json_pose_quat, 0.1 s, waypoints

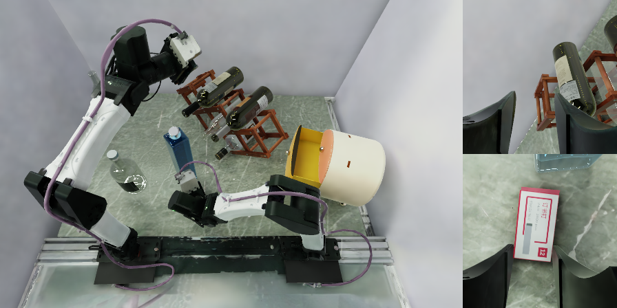R 168 106 19, 61 35 -71, 50 -86 1, 38. L 447 90 430, 71 -69 -14, -63 -54 -57, 40. Camera -126 -3 854, 52 -4 -85, -1 -100 4
{"right": {"position": [0.168, 0.106, 0.019], "rotation": [0.094, -0.892, -0.244, -0.368], "gripper": 0.038}, "left": {"position": [0.447, 0.090, 0.430], "rotation": [0.052, 0.583, -0.479, 0.655], "gripper": 0.040}}

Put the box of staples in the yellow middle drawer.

{"right": {"position": [0.168, 0.087, 0.068], "rotation": [0.085, -0.897, -0.240, -0.362], "gripper": 0.018}, "left": {"rotation": [0.050, 0.582, -0.479, 0.655]}}
